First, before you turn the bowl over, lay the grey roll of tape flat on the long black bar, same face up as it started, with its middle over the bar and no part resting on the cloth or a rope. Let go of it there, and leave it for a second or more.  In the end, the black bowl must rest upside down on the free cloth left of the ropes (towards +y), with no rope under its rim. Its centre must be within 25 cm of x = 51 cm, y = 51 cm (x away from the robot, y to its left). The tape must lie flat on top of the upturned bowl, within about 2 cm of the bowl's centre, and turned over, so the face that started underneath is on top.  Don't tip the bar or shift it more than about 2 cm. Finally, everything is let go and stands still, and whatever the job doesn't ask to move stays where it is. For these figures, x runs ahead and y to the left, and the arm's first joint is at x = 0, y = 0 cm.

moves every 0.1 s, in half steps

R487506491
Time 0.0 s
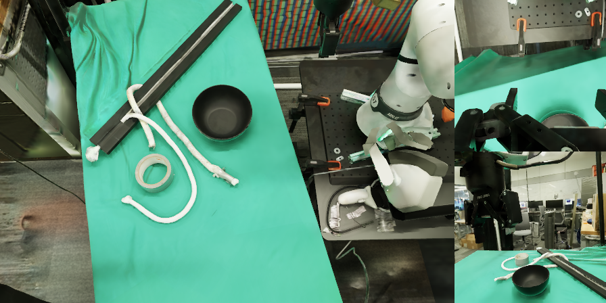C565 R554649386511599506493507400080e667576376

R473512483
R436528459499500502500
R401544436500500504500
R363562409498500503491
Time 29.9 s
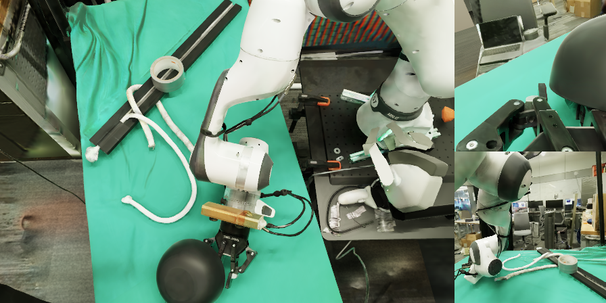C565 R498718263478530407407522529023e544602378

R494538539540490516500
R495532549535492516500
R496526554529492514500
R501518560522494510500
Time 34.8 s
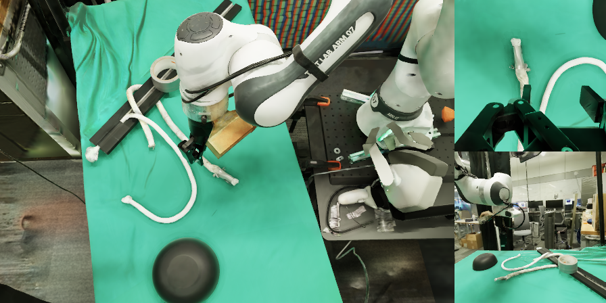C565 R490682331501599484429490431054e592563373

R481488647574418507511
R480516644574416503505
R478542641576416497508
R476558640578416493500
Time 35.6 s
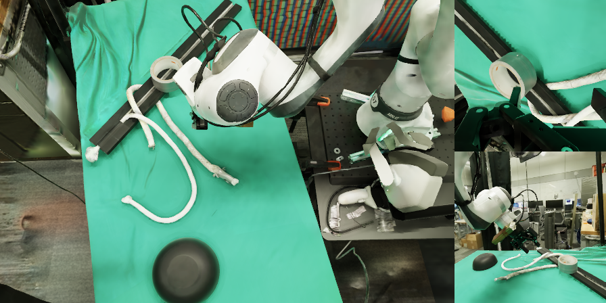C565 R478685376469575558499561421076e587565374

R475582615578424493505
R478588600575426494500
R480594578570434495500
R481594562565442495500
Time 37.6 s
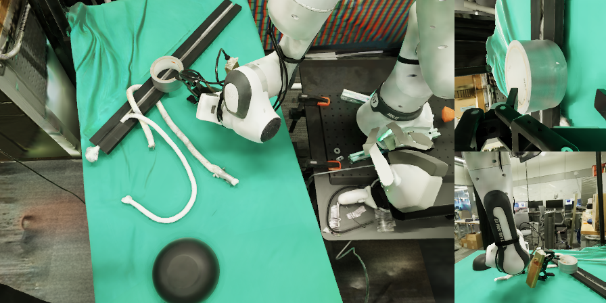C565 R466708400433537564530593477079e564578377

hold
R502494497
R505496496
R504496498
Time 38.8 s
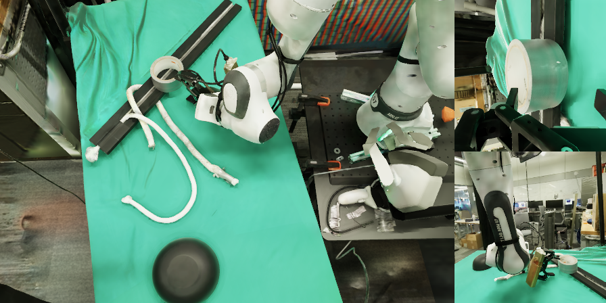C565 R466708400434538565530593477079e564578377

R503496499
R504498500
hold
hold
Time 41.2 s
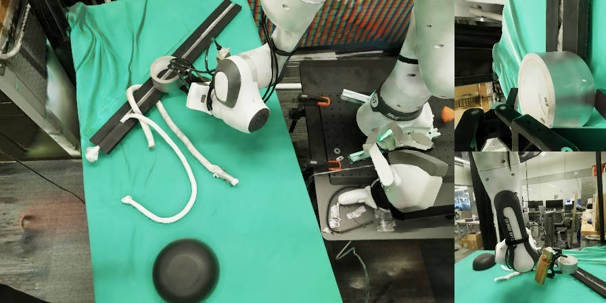C565 R461706408434536566528593478079e562580380

R478522500497494498500
R480520501497494498500
R487516501
R493510500
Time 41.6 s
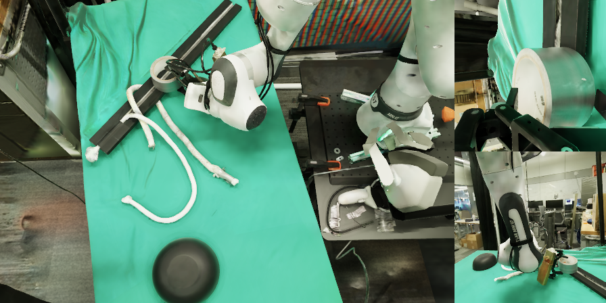C565 R459708408433537564530593478079e560581380

R497504498
hold
R502496497
R504496498
R504496498
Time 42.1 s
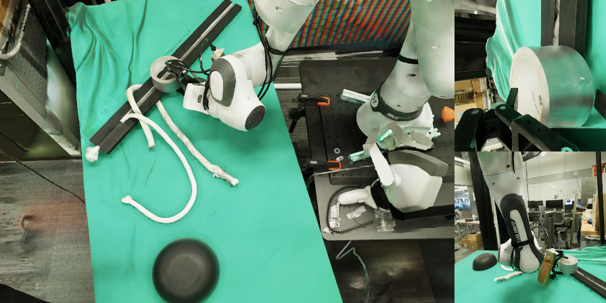C565 R458709408433538564530592477079e560582380

R504496498
R504496498
R504496498
R504496498
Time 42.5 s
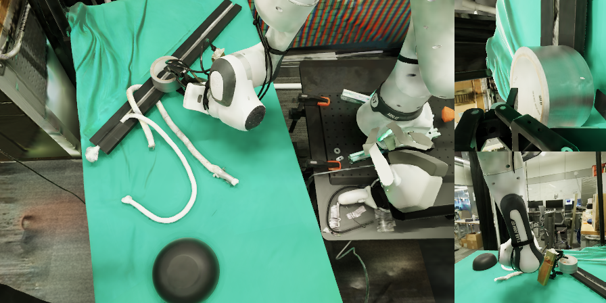C565 R458709408433538564530593477079e560582380

R504496498
R504490498505500503500
R505482496509500508500
R506470494516500515500
R507460493524500522500
R508462491522500524500
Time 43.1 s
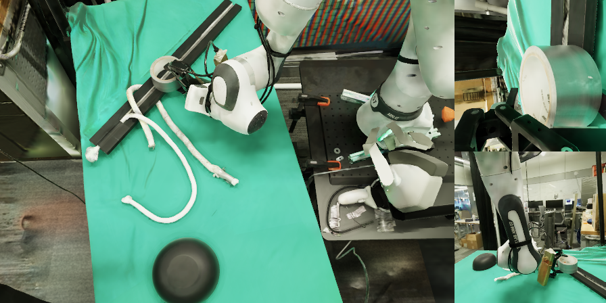C565 R458706408431530566524595482079e560582379

R508468491520500520500
R507478497515500514460
R503486502511500509460
R502492504508500505460
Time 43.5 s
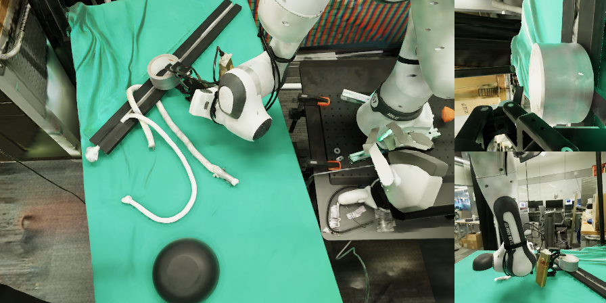C565 R459703407429523566519597487064e560582377

R501494506507502504460
R501494506507502504460
R501494506507502504460
R501496503505502503460
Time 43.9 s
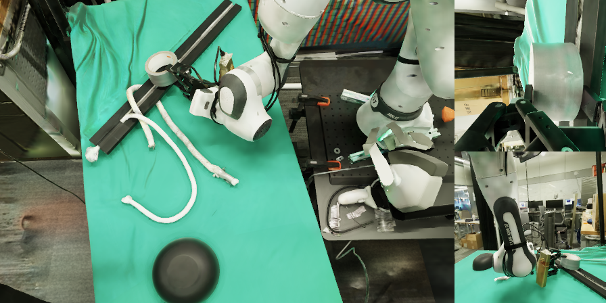C565 R459702407429521567518598488050e559582377

R500500500503500502460
R500500500502500501460
hold
hold
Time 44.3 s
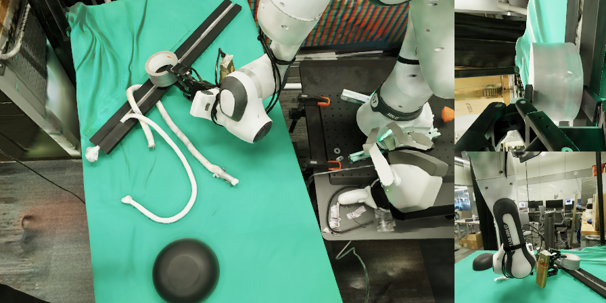C565 R459703407429519567517598490050e559583376

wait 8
R499488497
R499480497
R499456490504498498490
R501434484506496494490
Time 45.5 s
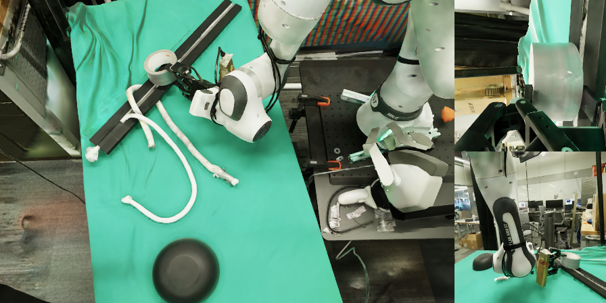C565 R458701407428519567516598490050e559582376

R510418459521488483490
R521412435531482470490
R532422399548472455490
R542434372563466443490
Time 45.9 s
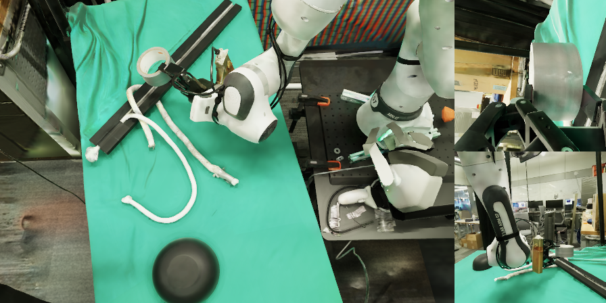C565 R457689397423515562527596510050e567576373

R547446354574462438490
R550456349582460436490
R547462350586460437490
R547466354590460439490
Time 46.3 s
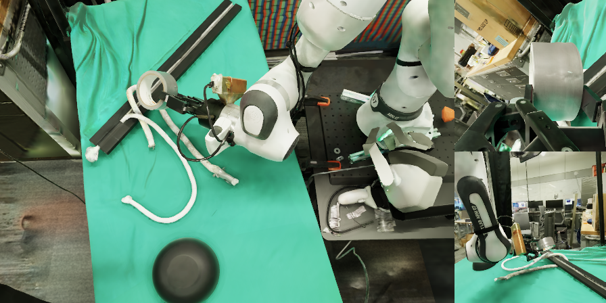C565 R461684376416516552544576548050e574571368

R546470356592460443490
R543474356594458447490
R543480356596458451490
R540486357599458454490
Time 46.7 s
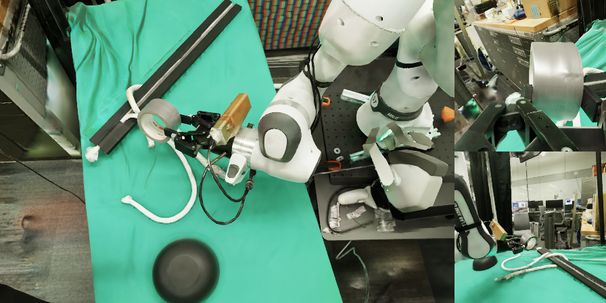C565 R466680352409516538542532585050e580569364

R539492359600458460490
R538498358602458464490
R535502358603460469490
R531508356604460472490
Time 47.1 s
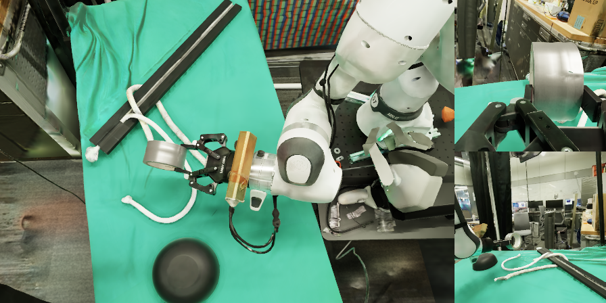C565 R472680329404517524520480596050e583569359

R526516353605460478490
R521526349606460480490
R518536347607458486490
R516544346607458489490
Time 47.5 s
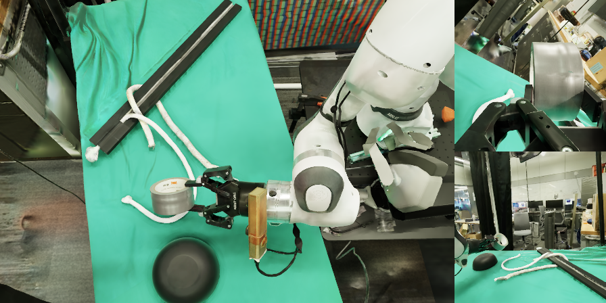C565 R478682304402518509493428569050e582572352

R515548345609456494490
R513552344608456499490
R511550355599458502490
R508546367590462504490
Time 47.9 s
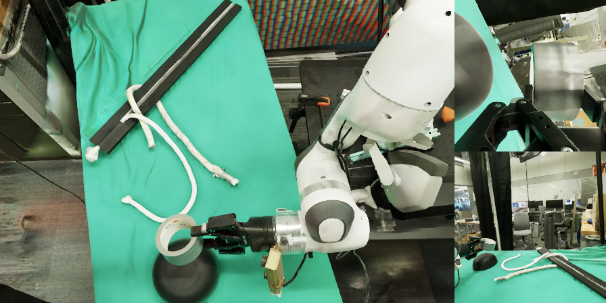C565 R482688282402518495481404522050e579577344

R500538400570472502490
R495528427553480503490
R489518457532490502490
R487512475521494501490
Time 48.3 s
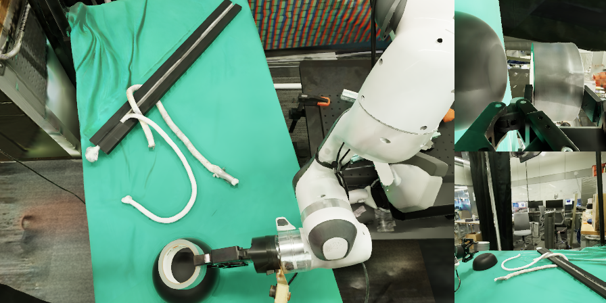C565 R484691272402519489482402497050e577581340

R487508487513498499490
R489506491508498498490
R491506492508498498490
R493508493507498497490
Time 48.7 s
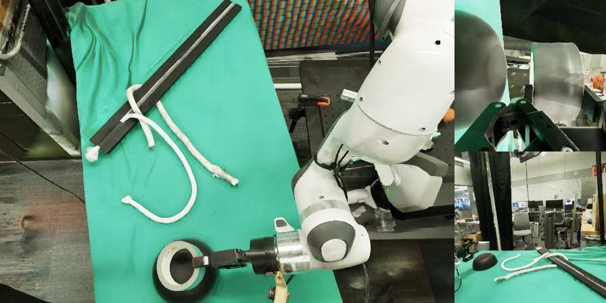C565 R483691272402518489482402494050e576581339

R494508494
R496508495
R498506496
R498504499
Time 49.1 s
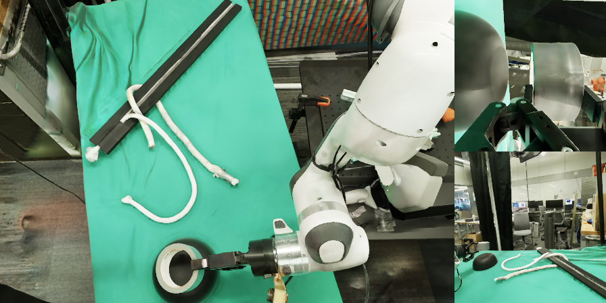C565 R482692271403519489481402492050e576582339

hold
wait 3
R496506502
R494512501
R492526502
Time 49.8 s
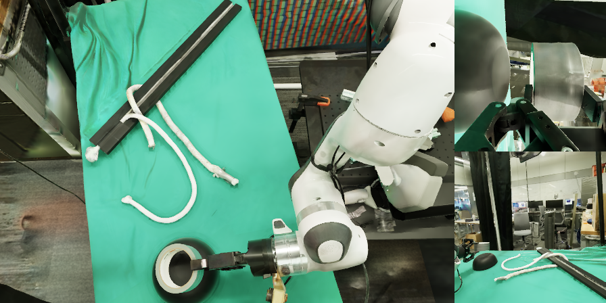C565 R482693271403520489481402492050e575583339

R488540500
R488542500
R491542499
R494530498
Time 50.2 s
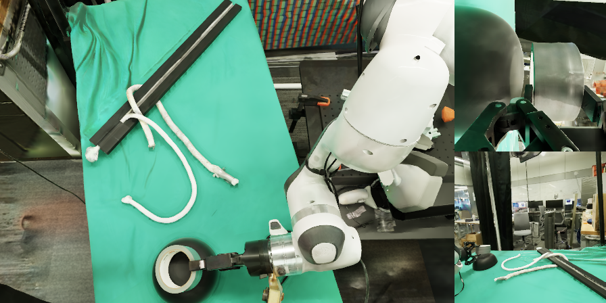C565 R481699271403521489480403490050e573585337

R497518498
R498506499494502501490
R500500500493502503490
R502500501494502501490
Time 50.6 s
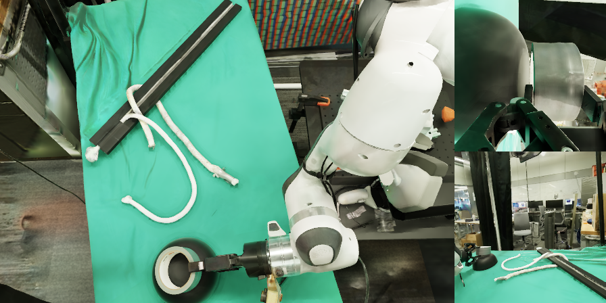C565 R480701271403522489480403490050e572587336

R502500501494502501490
R502500501494502501514
R502500501494502501507
R502500501496502502507
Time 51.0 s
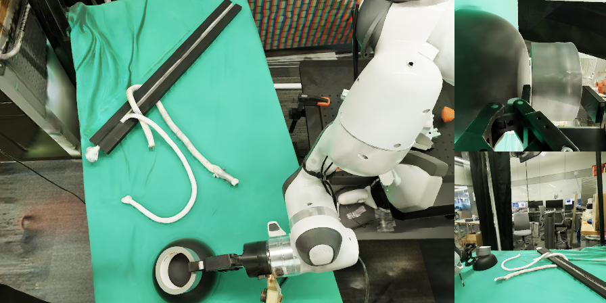C565 R480701271403522489479403492054e572587336

hold
hold
hold
hold
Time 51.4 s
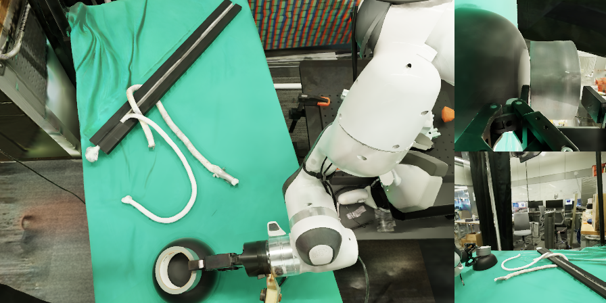C565 R480701271403521489480402493057e572587336

R502498497
R502498497
hold
hold
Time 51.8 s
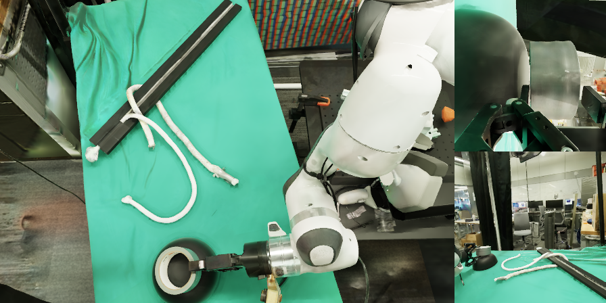C565 R480701271403520489480402493057e572587336

R504502500
R508504503
R515506503
R521508504
R528508509
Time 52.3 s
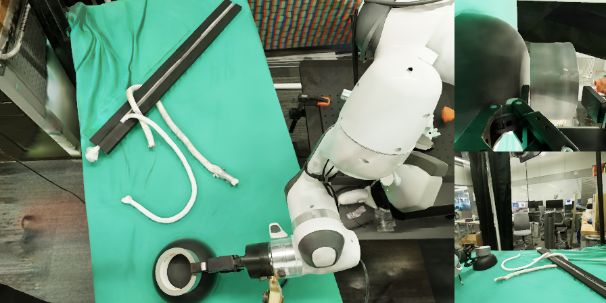C565 R482701270403520488481402493057e572588335

R531508511
R544500517
R556494520
R576464523501504498515
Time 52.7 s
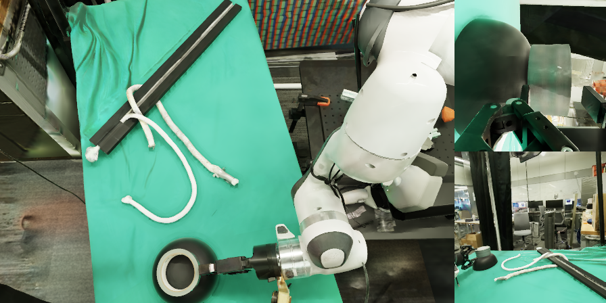C565 R487702269403520488481402493058e573587335

R590434527501504498515
R587416528501504498521
R579410530501502498513
R555430533503502499507
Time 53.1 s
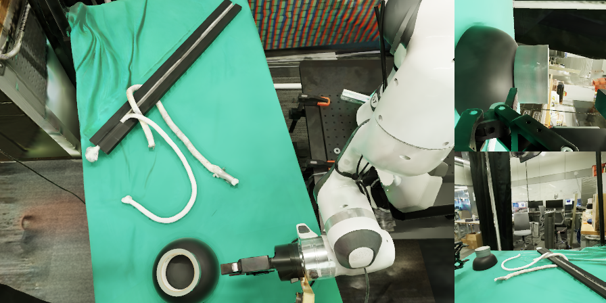C565 R497694268403519487481402495080e580581337

R532456535506502499500
R518478535507504497500
R511492531507504497500
R507496526508504495500
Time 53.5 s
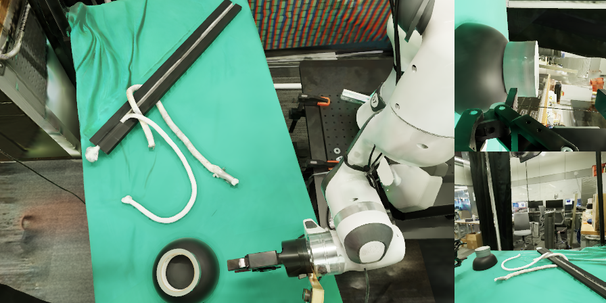C565 R500691270403519487482402495080e583578339

R506496523507504497500
R506494520505504496500
R504492512
R503496507
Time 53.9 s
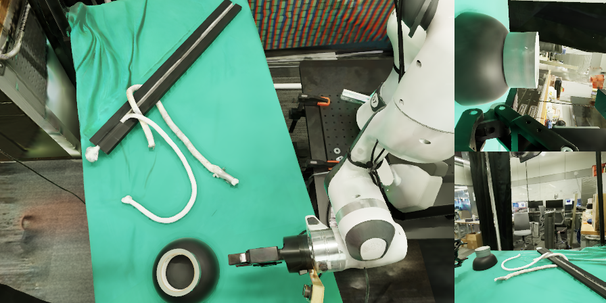C565 R500690273402519490481402493080e584576340

hold
hold
R499506497
R498506499
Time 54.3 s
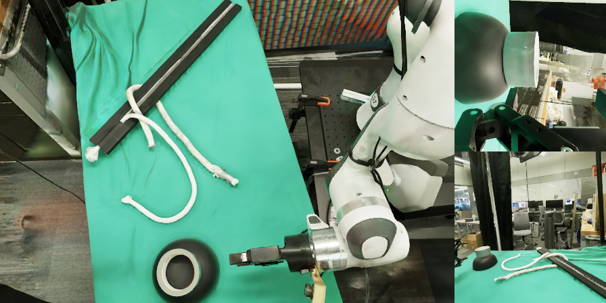C565 R501689273403520489480402493080e585576341

R497504498
R496502500
R496502500
R496502500
R497502498
hold
R498502496
R498502496
R498502496
R498502496
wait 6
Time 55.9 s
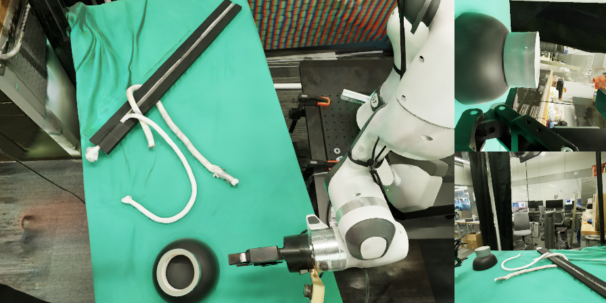C565 R500690273403521490480402493080e585576341

hold
hold
hold
hold
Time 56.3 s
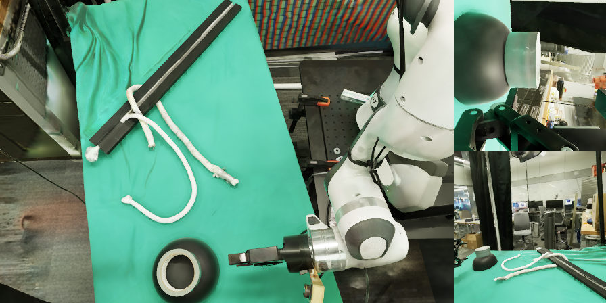C565 R500690273403521490480402493080e584576340

done
